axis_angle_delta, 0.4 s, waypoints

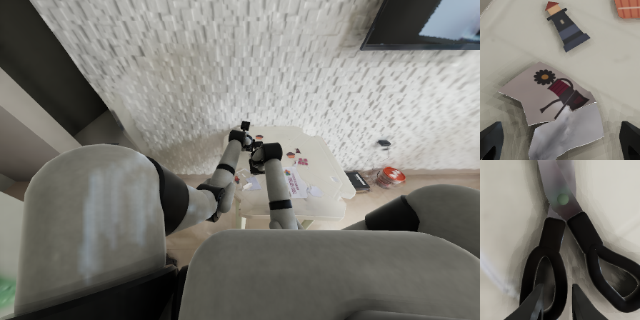R 510 -21 20, 44 6 -89, 14 -99 0, 18. L 687 46 28, 68 -15 -71, -25 -97 -4, 75. Base. Camera 64 63 556, 69 0 -72, 1 -100 0

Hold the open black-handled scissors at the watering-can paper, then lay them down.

right position: 0.3 0.2 -0.4; rotation: 0.28 -0.21 0.94 1.3; gripper: 2.7
left position: 1.1 -0.1 -0.4; rotation: -0.39 -0.44 0.81 1.0; gripper: 7.6
base: -0.1 -0.1 0.0
